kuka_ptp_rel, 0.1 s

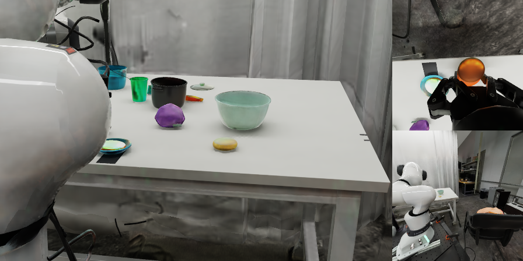R joints 76 53 19 -77 -20 125 30, 733 -1 20, -1 -1 -100, 36 93 -2, 68. Camera -411 -131 442, 93 -16 -33, -17 -99 0

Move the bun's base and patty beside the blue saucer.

PTP_REL {A1 -0.02, A2 0.16, A3 -0.02, A4 0.02, A5 -0.06, A6 0.14, A7 0.00}
GRIP(28.5)
